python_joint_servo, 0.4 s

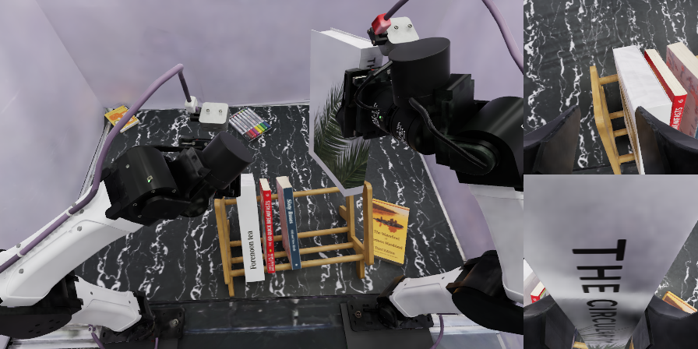R joints 39 79 124 -74 23 15, 257 -162 453, 88 20 -43, 21 -98 -3, 40. L joints -64 81 103 -74 -43 -41, 217 84 338, 81 -10 -58, -12 -99 0, 50. Camera -119 4 830, 56 -1 -83, -4 -100 -2
right.servo_j([0.688, 1.379, 2.171, -1.289, 0.409, 0.265])
right.gripper.move(0.040)
left.servo_j([-1.115, 1.422, 1.791, -1.290, -0.747, -0.724])
left.gripper.move(0.050)

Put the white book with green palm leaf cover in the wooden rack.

right.servo_j([0.666, 1.323, 2.118, -1.319, 0.506, 0.293])
right.gripper.move(0.029)
left.gripper.move(0.049)
